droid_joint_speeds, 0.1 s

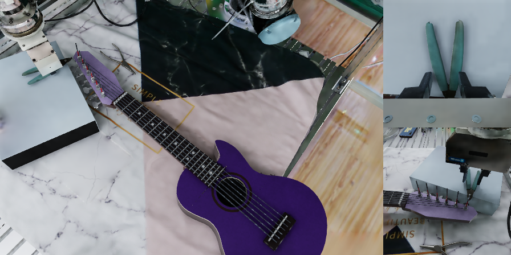R joints -32 -68 81 -101 -92 -14, 578 -241 80, -5 1 -100, -31 -95 0, 34. Camera 795 335 758, -40 -24 -88, -61 79 6

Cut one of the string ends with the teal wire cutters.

[0.00, 0.02, 0.01, -0.01, -0.01, -0.02, 0.53]
